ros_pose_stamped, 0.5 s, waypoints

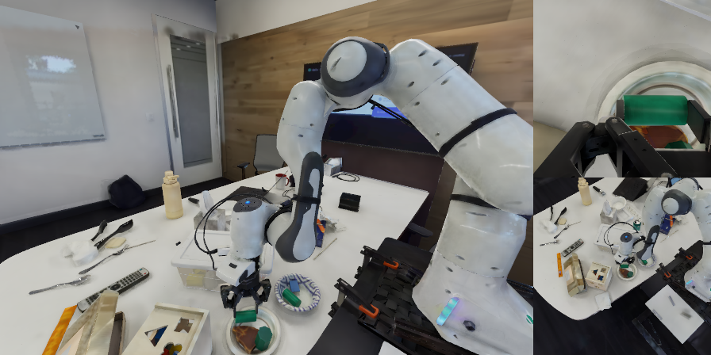R 425 234 47, 1 3 -100, -59 -81 -3, 60. Camera 85 557 621, 61 -72 -32, -76 -65 3
pose: {position: {x: 0.4249, y: 0.2337, z: 0.0472}, orientation: {x: -0.951, y: 0.309, z: -0.001, w: 0.015}}
gripper: {position: 0.0598}

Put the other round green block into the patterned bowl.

pose: {position: {x: 0.3920, y: 0.2019, z: 0.0995}, orientation: {x: -0.887, y: 0.461, z: -0.005, w: -0.012}}
gripper: {position: 0.0193}
